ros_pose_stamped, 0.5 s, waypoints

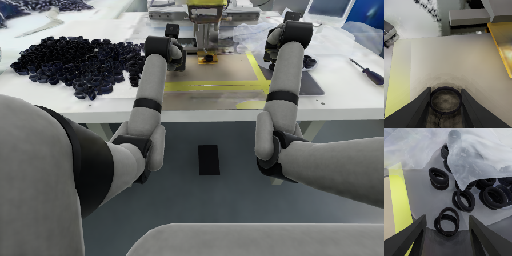R 712 -241 58, 78 -27 -57, -32 -95 1, 47. L 740 125 17, 81 -11 -57, -15 -99 -1, 33. Base. Camera 66 60 368, 69 1 -72, 1 -100 0
right_pose: {position: {x: 0.7121, y: -0.2407, z: 0.0578}, orientation: {x: 0.874, y: -0.143, z: 0.458, w: 0.079}}
right_gripper: {position: 0.0469}
left_pose: {position: {x: 0.7397, y: 0.1254, z: 0.0168}, orientation: {x: 0.884, y: -0.067, z: 0.461, w: 0.030}}
left_gripper: {position: 0.0335}
base: {forward: 0.0000, left: 0.0000, turn_left: 0.000}

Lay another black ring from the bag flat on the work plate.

right_pose: {position: {x: 0.7186, y: -0.2390, z: 0.0455}, orientation: {x: 0.873, y: -0.139, z: 0.462, w: 0.076}}
right_gripper: {position: 0.0477}
left_pose: {position: {x: 0.6863, y: 0.1665, z: 0.0685}, orientation: {x: 0.880, y: -0.023, z: 0.474, w: 0.013}}
left_gripper: {position: 0.0295}
